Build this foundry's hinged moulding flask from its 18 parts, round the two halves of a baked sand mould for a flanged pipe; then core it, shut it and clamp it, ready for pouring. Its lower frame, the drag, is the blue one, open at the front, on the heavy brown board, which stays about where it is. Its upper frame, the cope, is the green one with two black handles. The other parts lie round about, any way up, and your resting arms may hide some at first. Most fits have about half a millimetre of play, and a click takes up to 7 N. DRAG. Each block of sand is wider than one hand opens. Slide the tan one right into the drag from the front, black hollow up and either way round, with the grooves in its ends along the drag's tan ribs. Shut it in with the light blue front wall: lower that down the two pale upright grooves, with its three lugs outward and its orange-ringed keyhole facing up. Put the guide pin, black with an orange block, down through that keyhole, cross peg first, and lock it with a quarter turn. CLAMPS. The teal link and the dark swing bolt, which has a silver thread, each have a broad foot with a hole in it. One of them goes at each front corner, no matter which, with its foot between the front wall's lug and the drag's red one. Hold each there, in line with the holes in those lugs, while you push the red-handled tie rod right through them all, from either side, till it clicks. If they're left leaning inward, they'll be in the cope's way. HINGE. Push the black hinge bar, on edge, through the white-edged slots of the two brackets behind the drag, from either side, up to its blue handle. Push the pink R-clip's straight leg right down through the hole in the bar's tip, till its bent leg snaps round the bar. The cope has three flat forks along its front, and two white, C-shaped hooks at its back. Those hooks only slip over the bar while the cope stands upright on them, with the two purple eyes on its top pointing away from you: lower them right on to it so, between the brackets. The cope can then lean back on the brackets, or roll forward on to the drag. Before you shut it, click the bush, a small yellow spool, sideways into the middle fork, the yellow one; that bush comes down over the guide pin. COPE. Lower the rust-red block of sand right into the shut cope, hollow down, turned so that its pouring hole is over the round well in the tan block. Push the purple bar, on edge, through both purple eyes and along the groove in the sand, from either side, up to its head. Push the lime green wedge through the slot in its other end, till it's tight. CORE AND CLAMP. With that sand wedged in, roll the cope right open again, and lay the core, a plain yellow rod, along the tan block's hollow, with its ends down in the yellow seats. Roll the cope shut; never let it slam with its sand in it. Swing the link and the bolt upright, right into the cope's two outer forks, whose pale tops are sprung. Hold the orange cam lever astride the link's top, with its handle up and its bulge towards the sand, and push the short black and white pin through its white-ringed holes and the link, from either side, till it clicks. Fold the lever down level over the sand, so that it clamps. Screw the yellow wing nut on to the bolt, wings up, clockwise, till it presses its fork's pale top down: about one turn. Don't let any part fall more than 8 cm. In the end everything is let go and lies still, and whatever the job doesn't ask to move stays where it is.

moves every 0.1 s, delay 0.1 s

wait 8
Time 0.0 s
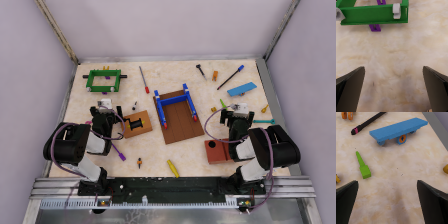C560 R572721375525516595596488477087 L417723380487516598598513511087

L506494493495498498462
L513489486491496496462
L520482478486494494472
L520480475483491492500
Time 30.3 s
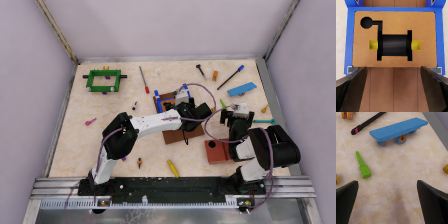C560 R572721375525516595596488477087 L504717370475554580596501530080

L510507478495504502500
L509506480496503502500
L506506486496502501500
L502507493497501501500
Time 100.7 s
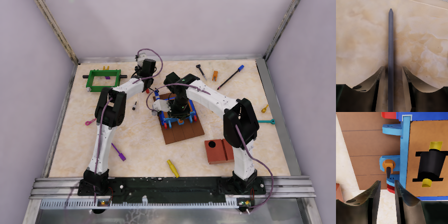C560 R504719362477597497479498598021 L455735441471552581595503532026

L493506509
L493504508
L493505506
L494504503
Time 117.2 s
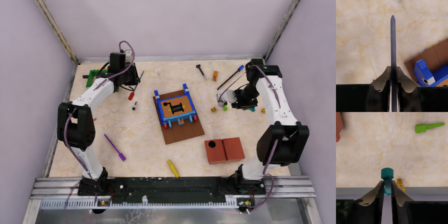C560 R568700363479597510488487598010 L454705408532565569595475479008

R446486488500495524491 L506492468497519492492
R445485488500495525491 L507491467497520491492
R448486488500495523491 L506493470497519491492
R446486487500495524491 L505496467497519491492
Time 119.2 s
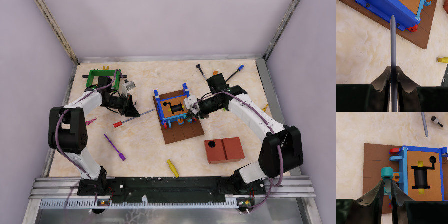C560 R506700351414551494478474594010 L455720365584553510545442432008

R463505497503494522491 L505520467493515487492
R468505498503494519491 L506519468493513487492
R473504499502494517491 L507515471493511488492
R476507497501494515491 L508514473494510488492
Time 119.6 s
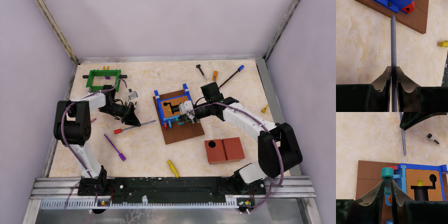C560 R498705352408539494480469593010 L455728358587549497532439428008

R481506494500494512491 L508510477493508489492
R484504492500494511491 L510504483493505490492
R486502492501494511491 L511497488494502491492
R487504491500494510491 L512494492494501492492
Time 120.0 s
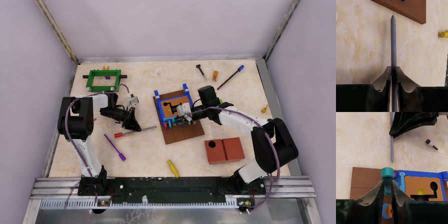C560 R495708352406535493481467593010 L456732355588546491525437427008

R488506490500493509491 L513494493494500492492
R489504490499493508491 L513495494494500493492
R490503490500494508491 L512495495494499493492
R490504489499494508491 L512495495493499493492
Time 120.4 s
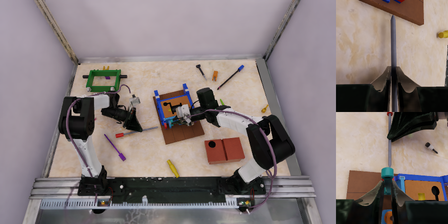C560 R493711353405531493482466592010 L457732355589545490523437426008

R491504488499494507491 L511495495493498493492
R493501488499494506491 L509495495493498493492
R495498489499494506491 L508495495493498494492
R496497488499494505491 L507494495493499494492
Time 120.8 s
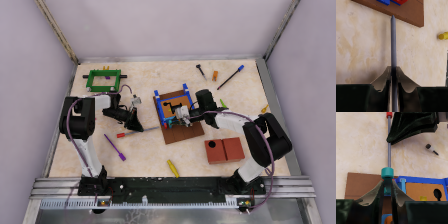C560 R491712353405529492482465592010 L458733355589545490523437426008

R496498488499494505491 L507494495493499494492
R497499488498495504491 L507494495493499494492
R497499489498495504491 L506494495493499494492
R498499492499496503491 L504496495494499495492
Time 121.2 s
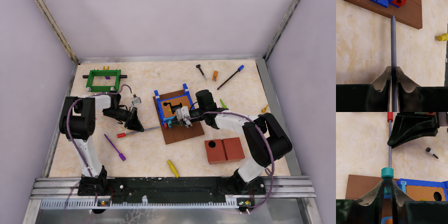C560 R491712351404527489480465592010 L459732354590542489522435427008

R499499496499498502491 L503497496495499497492
R500499498 L501498499
hold
hold
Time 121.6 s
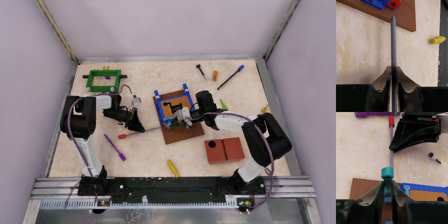C560 R490712349404524487479465591010 L460731353591539488520431430008

hold
hold
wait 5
L502500502
L505501502
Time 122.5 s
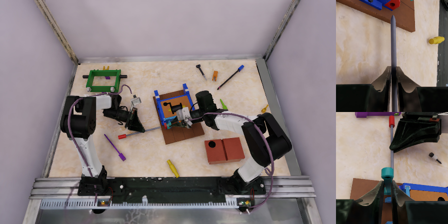C560 R490712349404524487479466592010 L460731353592538488520431431008

L507501502
L508501503
L508501504
L508501504
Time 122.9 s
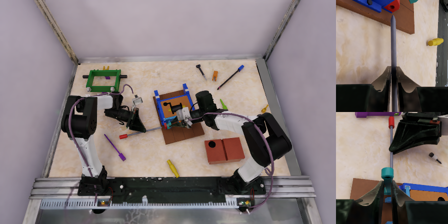C560 R490712349404524487479466592010 L462731353591539487520430432008

L507501504
L506501503
L505500503
L504500502
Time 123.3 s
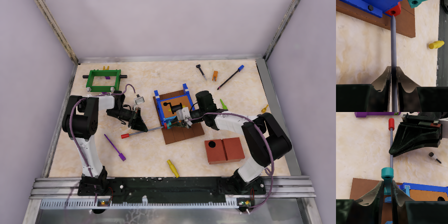C560 R490712350404524487479466592010 L464731354591539487521430432008

L504500502
L504500501
L504500501
L504500501503500500492
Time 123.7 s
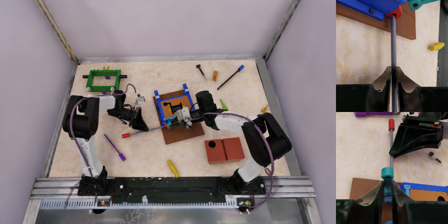C560 R490712350404525487479466592010 L465731355591539487521430432008

L504500501503500500492
L505500501503500500492
L503500500
L502500500
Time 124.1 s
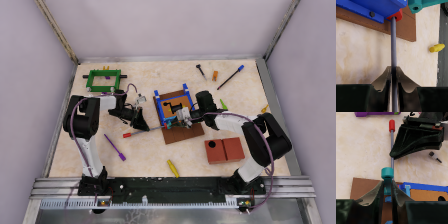C560 R490712350404525487479466592010 L466731355591539487521430432008

L501500500503500500492
hold
L500499499503500500492
R500501502 L500500499503500500492
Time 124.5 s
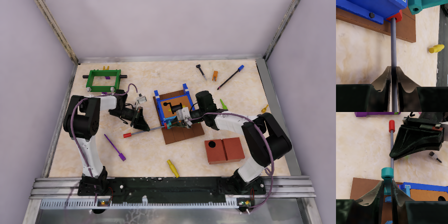C560 R490712350404525487479466592010 L466731355591539487521429432008

R500502503
R500503504
R500504505
R500505506
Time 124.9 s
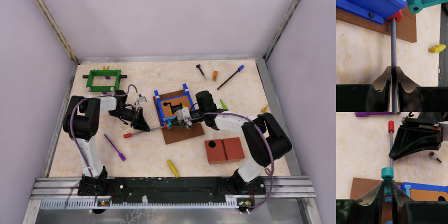C560 R490712350404525487479466592010 L466732355591539488521431431008

R499506506
R499507506
R499507507
R499507508
